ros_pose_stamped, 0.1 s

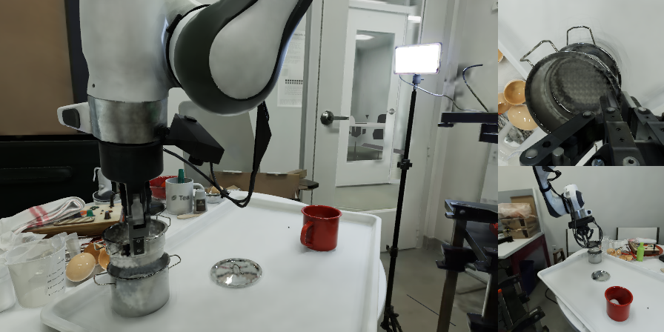R 648 176 125, 15 -15 -98, -72 66 -21, 9. Camera 345 485 323, 38 -90 -20, -92 -39 1
pose: {position: {x: 0.6484, y: 0.1764, z: 0.1248}, orientation: {x: -0.397, y: 0.911, z: -0.101, w: 0.038}}
gripper: {position: 0.0094}

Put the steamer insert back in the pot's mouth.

pose: {position: {x: 0.6494, y: 0.1756, z: 0.1096}, orientation: {x: -0.393, y: 0.911, z: -0.121, w: 0.046}}
gripper: {position: 0.0003}
